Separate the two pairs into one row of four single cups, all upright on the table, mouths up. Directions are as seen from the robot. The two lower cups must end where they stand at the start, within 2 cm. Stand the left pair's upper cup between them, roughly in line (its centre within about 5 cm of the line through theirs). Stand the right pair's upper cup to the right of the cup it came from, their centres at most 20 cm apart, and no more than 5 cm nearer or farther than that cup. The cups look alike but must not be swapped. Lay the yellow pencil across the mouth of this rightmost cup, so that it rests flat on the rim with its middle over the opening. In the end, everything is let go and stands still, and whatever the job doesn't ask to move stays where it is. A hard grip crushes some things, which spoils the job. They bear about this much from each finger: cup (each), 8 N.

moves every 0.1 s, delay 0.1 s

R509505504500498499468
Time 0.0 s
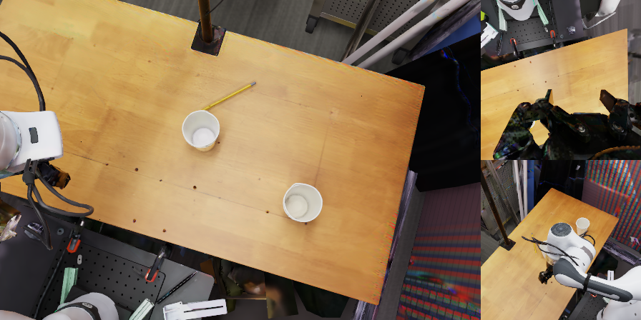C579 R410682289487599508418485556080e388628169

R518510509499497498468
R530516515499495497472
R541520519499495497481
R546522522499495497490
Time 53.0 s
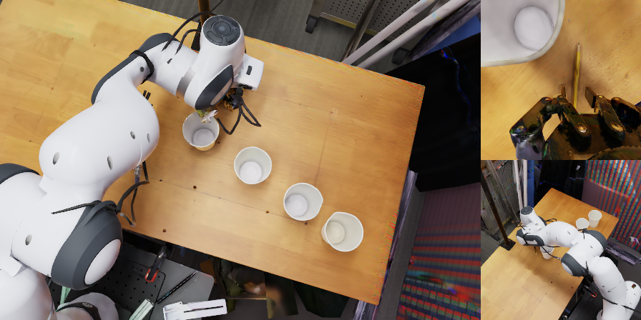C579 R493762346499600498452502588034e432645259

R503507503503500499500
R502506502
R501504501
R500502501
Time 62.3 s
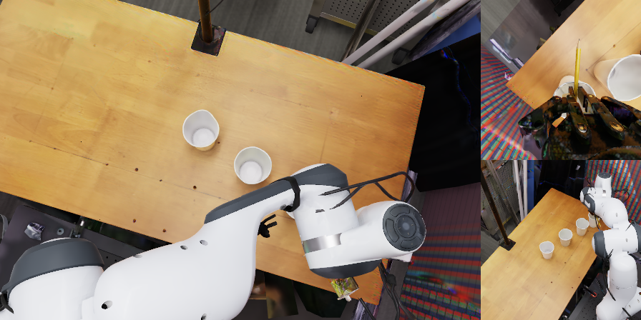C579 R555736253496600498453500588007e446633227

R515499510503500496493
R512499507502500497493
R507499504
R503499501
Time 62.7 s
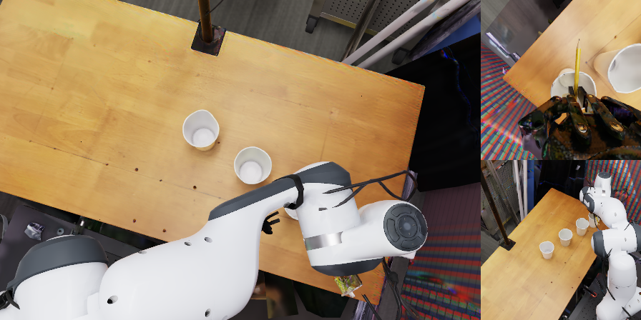C579 R558736256499600501453499588007e447634228

hold
hold
hold
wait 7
R498499500500500500540
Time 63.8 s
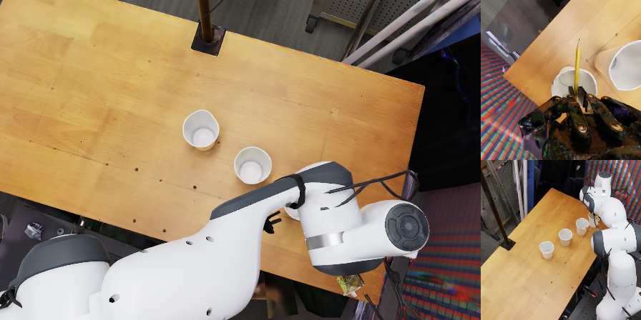C579 R559736256500600501453499588007e448634228

R498499500500500500540
R498497500500500500540
R498496500500500500540
R498488500500500500540
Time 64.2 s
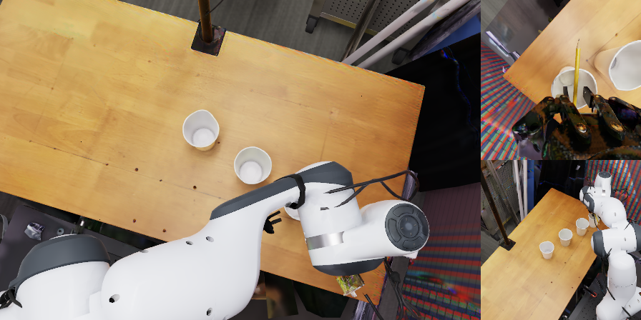C579 R559736256500600501453499588031e448634228

R498479500500500500540
R498463500500500500535
R497449499499500501527
R495445498498500502518
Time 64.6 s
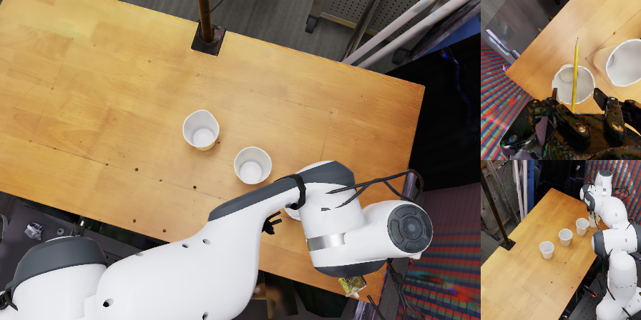C579 R560731256501600502453499588066e447633228

R495445497498500502509
R495458496497500501500
R496470495496500501500
R496484495496501501500
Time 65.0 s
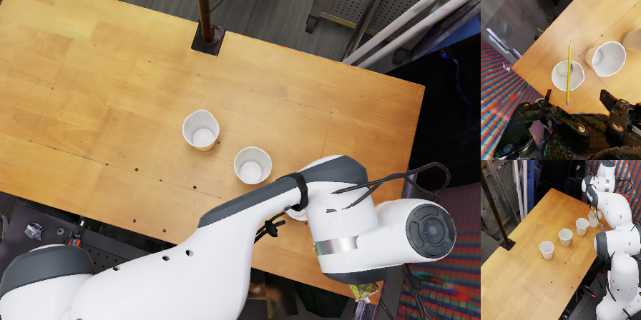C579 R560716257501600505452497588080e444631225

R497492495495501502500
R497496495495501502500
R497497495495501502500
R498497495496501501500
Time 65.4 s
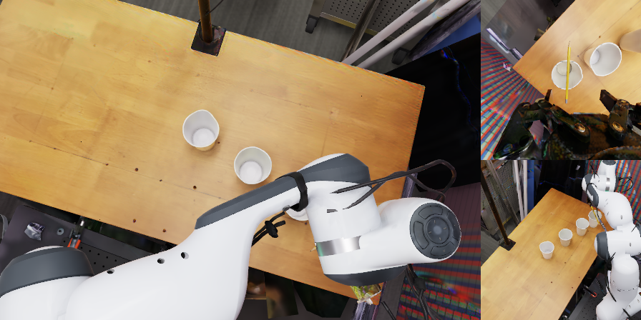C579 R559714257501600504452497587080e443630225

R498497495496501501500
R499498496496502501500
R499498498497502501500
hold
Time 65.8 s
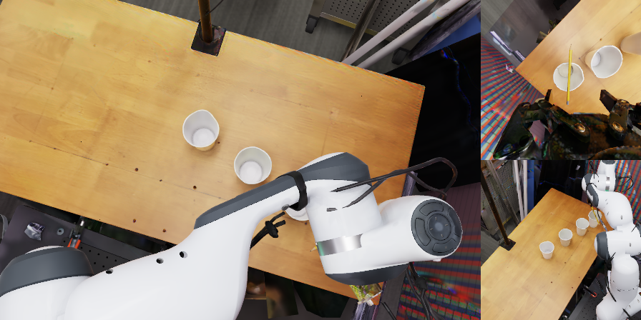C579 R559713256500600502452499588080e443630225

hold
R502502500
R502502500
R501502500
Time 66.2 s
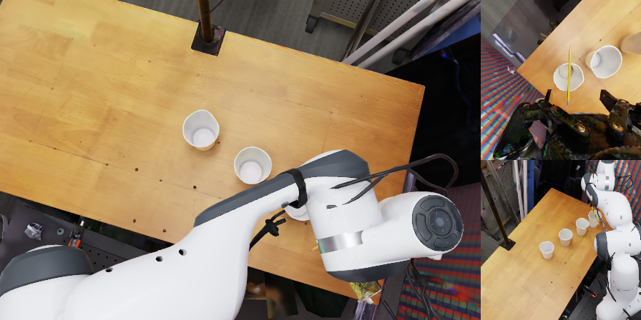C579 R559713256499600500453499588080e444631225

hold
hold
hold
hold
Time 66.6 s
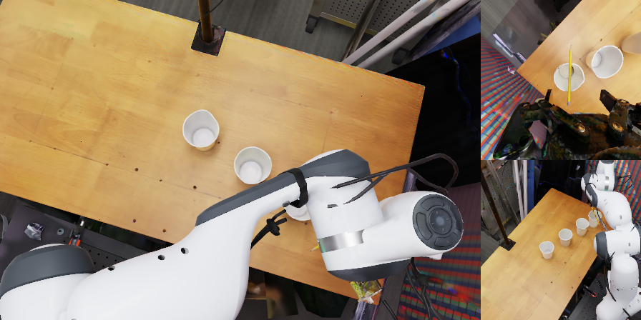C579 R559713256499600500453500588080e444631225

hold
hold
hold
hold
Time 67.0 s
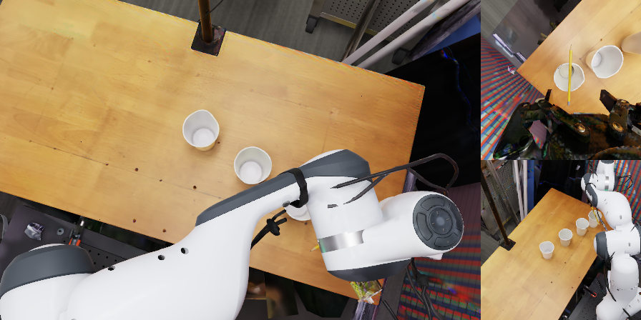C579 R559713256499600500453500588080e444631225

hold
hold
hold
hold
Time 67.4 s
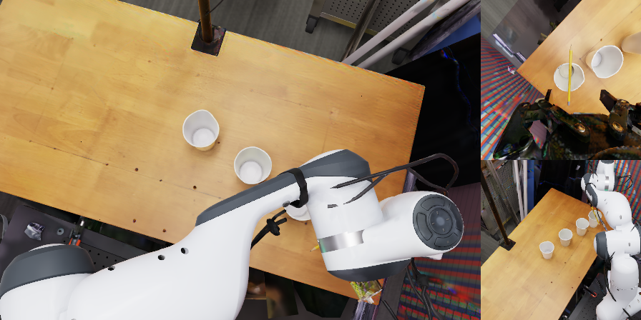C579 R559713256499600500453500588080e444631225

hold
hold
hold
hold
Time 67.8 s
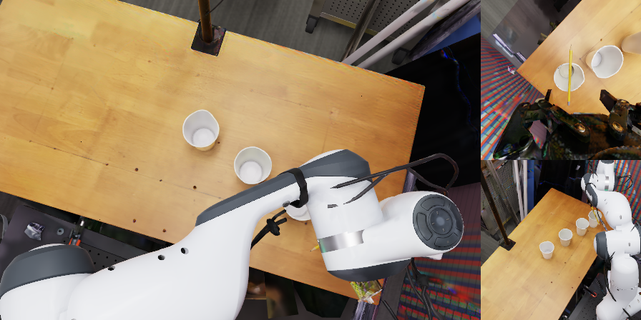C579 R559713256499600500453500588080e444631225

done
